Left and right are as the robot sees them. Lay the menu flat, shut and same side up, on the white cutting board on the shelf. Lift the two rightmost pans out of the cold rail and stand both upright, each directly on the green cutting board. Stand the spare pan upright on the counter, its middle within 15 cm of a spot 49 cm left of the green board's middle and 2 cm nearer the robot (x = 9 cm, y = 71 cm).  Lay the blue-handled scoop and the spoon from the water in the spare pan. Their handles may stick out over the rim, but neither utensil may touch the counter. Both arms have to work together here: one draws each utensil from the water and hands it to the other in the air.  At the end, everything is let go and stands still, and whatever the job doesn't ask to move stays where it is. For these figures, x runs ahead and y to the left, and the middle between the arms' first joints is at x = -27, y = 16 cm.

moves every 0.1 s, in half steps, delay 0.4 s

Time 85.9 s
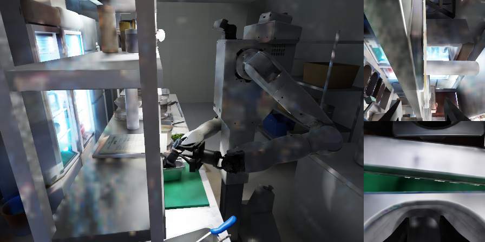C520 R466694552447584490479499598030e579631623 L495605460410500544501400501041e648598467

R527440495494496513494e528500539
R534458506495494511500
R531476507497496508500
R529484507497494508500
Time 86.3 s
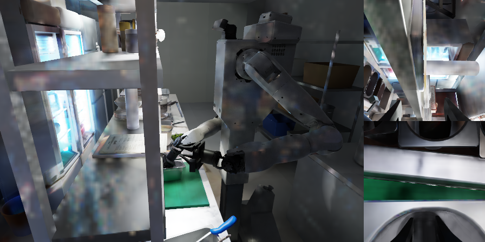C520 R465688550444582488479500598018e580631624 L495605460410500544501400501041e648598467

R528486499495494508500
R528490501497494506500
R524496503498494504500
R520498500498494502500
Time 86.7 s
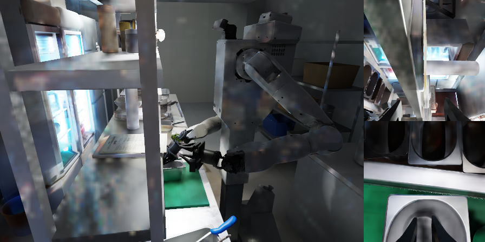C520 R468676551435575485478500597015e584631631 L495605460410500544501400501041e648598467

R520500500498494502500
R520500498498496502500
R522502498498496502500e519498508
R523502496498496502500
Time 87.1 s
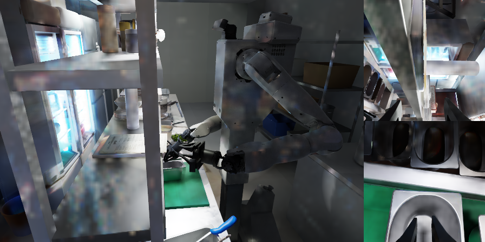C520 R470672552431570483475499597015e587630636 L495605460410500544501400501041e648598467

R521508496
R514512498
R512514497
R511512495
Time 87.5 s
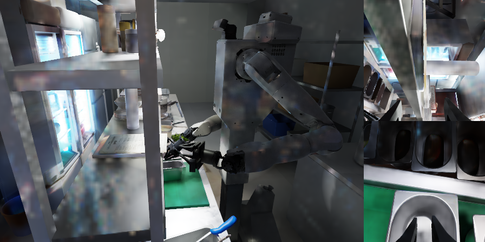C520 R471669552428567481473499596015e588630639 L495605460410500544501400501041e648598467

R508510497
R506506499
R504504498
R504504498
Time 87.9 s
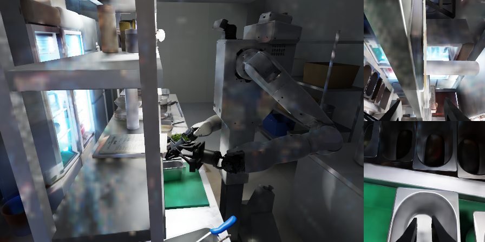C520 R472669553428566480473499596015e589630639 L495605460410500544501400501041e648598467

hold
hold
hold
hold
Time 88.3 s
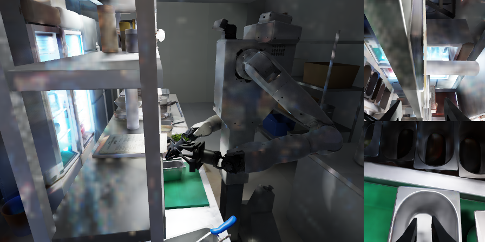C520 R473669552428566480473500596015e589630639 L495605460410500544501400501041e648598467

hold
hold
hold
hold
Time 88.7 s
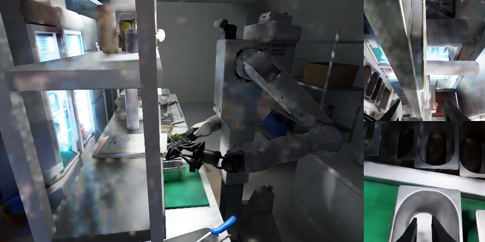C520 R473670552428567480472500596015e590630639 L495605460410500544501400501041e648598467

hold
hold
hold
hold
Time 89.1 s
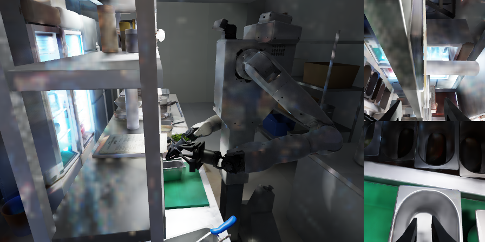C520 R473670552428567480472500596015e590630639 L495605460410500544501400501041e648598467

done
